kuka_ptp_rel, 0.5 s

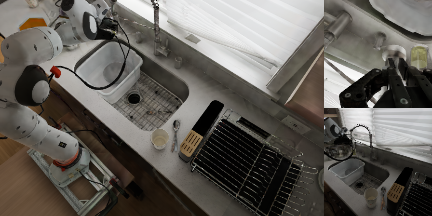R joints 20 -2 5 -122 -25 153 12, 613 269 220, 59 6 -81, -45 86 -26, 11. Camera 119 -528 1042, 33 30 -89, 67 -74 0

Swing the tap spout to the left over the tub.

PTP_REL {A1 -0.75, A2 0.13, A3 0.74, A4 0.14, A5 -0.03, A6 0.00, A7 0.03}
GRIP(10.5)
